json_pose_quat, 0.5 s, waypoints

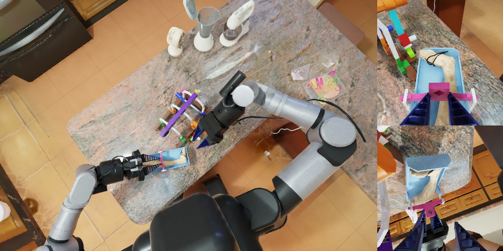R 263 -140 183, -24 68 -69, -95 -3 30, 36. L 266 33 121, -21 -88 -43, -97 23 0, 21. Camera 223 -84 960, 15 -7 -99, -43 -90 0
{"right": {"position": [0.263, -0.140, 0.183], "rotation": [0.153, -0.620, 0.678, 0.365], "gripper": 0.036}, "left": {"position": [0.266, 0.033, 0.121], "rotation": [0.419, 0.525, -0.662, 0.332], "gripper": 0.021}}

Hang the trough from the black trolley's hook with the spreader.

{"left": {"position": [0.295, 0.059, 0.125], "rotation": [0.358, 0.624, -0.570, 0.397], "gripper": 0.000}}
